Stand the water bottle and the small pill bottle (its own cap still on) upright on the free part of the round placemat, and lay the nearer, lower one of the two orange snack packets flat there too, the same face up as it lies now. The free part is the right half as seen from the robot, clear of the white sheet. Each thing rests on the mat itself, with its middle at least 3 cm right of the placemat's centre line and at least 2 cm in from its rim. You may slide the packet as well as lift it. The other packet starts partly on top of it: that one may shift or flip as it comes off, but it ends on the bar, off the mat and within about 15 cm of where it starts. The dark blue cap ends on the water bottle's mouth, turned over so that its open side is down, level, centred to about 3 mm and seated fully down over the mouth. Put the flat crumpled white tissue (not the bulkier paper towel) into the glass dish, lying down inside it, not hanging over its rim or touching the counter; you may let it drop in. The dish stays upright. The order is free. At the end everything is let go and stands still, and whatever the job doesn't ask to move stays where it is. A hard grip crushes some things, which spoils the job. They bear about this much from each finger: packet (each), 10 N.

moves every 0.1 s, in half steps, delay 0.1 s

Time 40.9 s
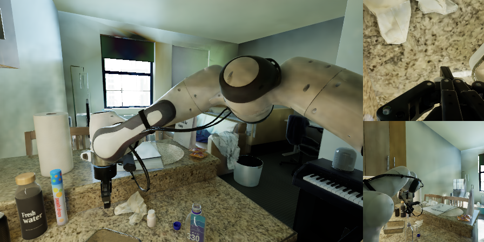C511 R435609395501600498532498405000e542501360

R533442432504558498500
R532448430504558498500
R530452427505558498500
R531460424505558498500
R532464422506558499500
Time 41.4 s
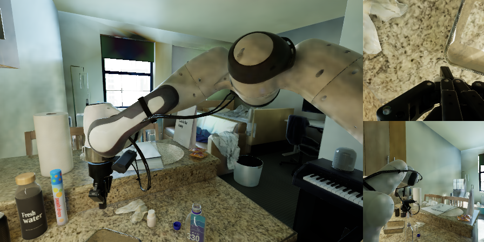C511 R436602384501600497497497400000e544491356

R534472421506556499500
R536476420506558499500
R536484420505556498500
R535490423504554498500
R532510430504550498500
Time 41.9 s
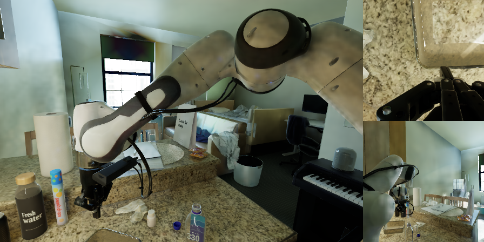C511 R438600370501600498464498407000e544484351

R532528439504544500500
R529550458504532500500
R527564472504522500500
R519570485503512501500
R513568490503508501500
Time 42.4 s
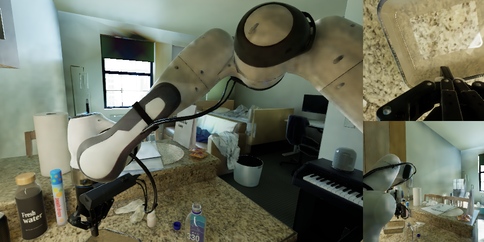C511 R440609362501600498445499416000e541483347

R509558491
R506546493
R499534494
R498526495
R496520495
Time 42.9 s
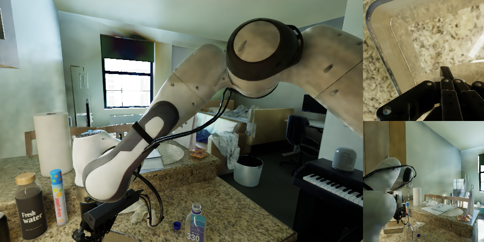C511 R442620362502600498444499417000e539488348

R496516495
R496514495
R496514495
R496514495
R496514495
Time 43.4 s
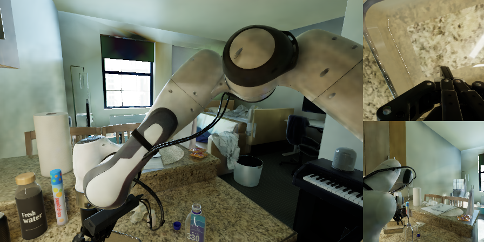C511 R442624362502600498444499417000e538490348

R496508495
R496504495
R496498495
R496496495
R498496495
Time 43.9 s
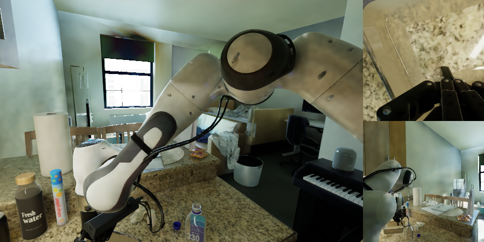C511 R442625362502600498444499417000e537492348

R498496495
R499496494
R502496495
R505498496
R505498496
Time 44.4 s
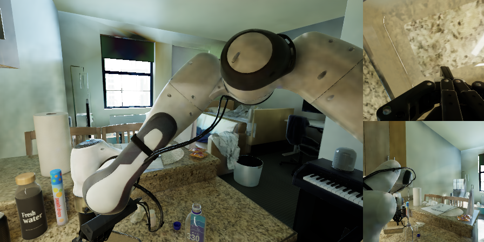C511 R441625362501600500443500418000e537492348

R507498497
R507498497
R505496498
R504496498
R504494500
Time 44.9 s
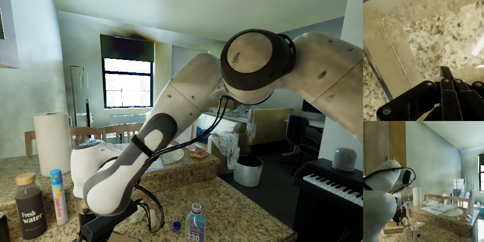C511 R441626361501600500443500418000e537492348

R503494501
R503494501
R503496501
hold
hold
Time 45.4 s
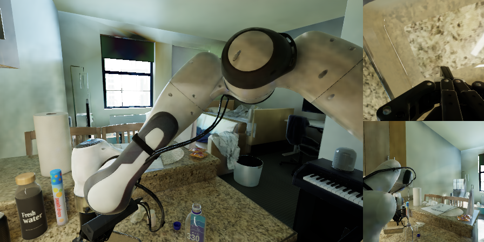C511 R441625361501600500443500418000e537491348

hold
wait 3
R498472501
R498444501
R504410518
R516388535500502500500
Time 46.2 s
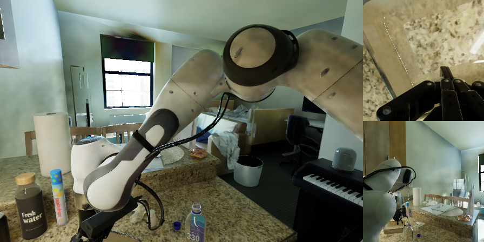C511 R440621362499600500443500418000e538489348

R527412560499504498514
R537448576497506499506
R539482581496506500500
R537506582494504501500
R530514581494504501505
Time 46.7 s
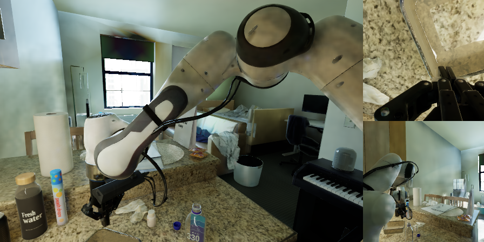C511 R444608375498600502439501421006e545482350

R522516582495504502505
R516518583495504504508
R510520585494504507500
R506522590494504507500
R503522593494504507500
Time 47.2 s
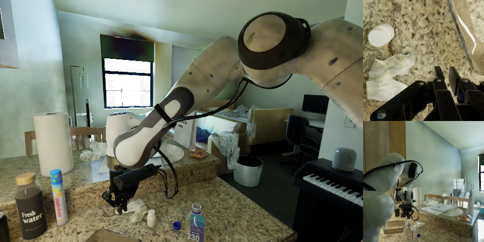C511 R451609391497600502435500424016e549482356

R500522597497504508500
R497524596497504508500
R497524596497504508508
R497524596494504507508
R494524584494502507505
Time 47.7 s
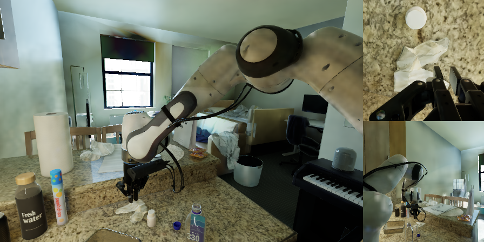C511 R456611409495600503431498427021e552486362

R496524583496502506500
R497524576496502506500
R494522564495502504500
R493520558495502504506
R492518550495500504506
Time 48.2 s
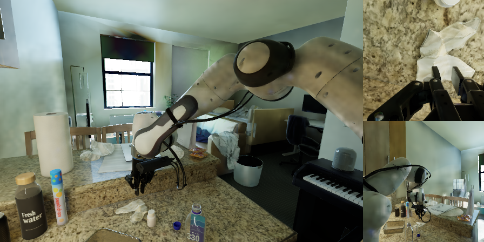C511 R459612423492600503429496430024e554490366

R493518543
R492516536
R492516526
R492514521496498500500
R492514521
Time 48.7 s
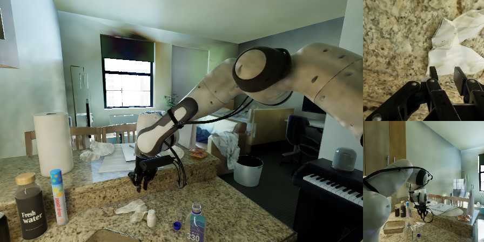C511 R460613429490599503428495431030e554493369

R495514522
R496514524496500500500
R496516524
R495516518
R492514512
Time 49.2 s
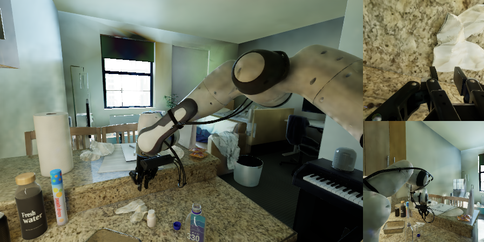C511 R460613432490599504427495432030e554495369

R493514508496496500500
R492512506496496500500
R492512506496496500500
R492512506496496500500
R492510506
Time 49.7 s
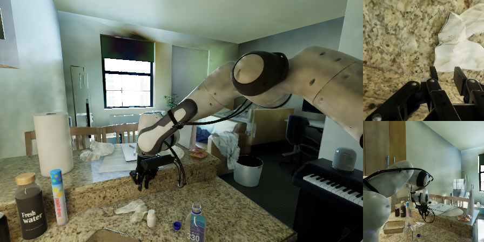C511 R460614432490599502427494432030e554496370

R492508506
R494502505
R495500502
hold
hold
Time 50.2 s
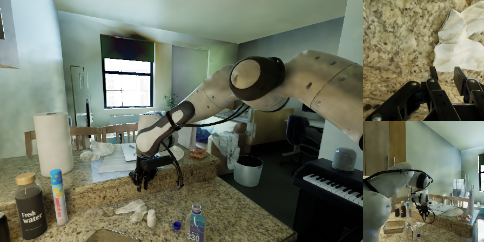C511 R459616433490599501428493431030e553498370

R504498500
R504498500
R504498498
hold
R503498497
hold
R503498497
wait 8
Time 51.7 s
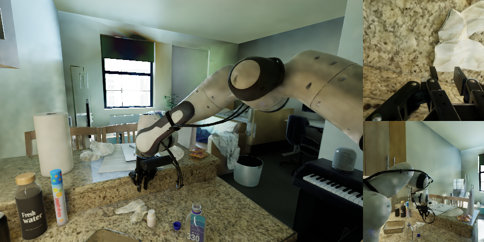C511 R459616433490599501428494431030e553498370

hold
hold
hold
hold
hold
